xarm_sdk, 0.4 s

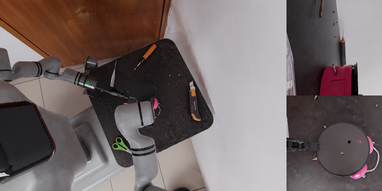R 272 -56 125, 0 -1 -100, 70 -71 0, 66. L 277 75 71, 64 -74 -22, 15 -16 98, 2. Camera 266 -95 922, 9 16 -98, 86 -51 -1
right.set_servo_cartesian([271.6, -55.6, 125.4, 179.8, 0.2, 44.8])
right.set_gripper_position(850)
left.set_servo_cartesian([277.2, 74.5, 70.9, 102.8, 0.2, 41.1])
left.set_gripper_position(26)

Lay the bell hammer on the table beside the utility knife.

right.set_servo_cartesian([271.4, -55.6, 125.4, 179.8, 0.2, 44.8])
left.set_servo_cartesian([242.7, 69.5, 94.6, 103.1, 0.2, 40.8])
left.set_gripper_position(0)
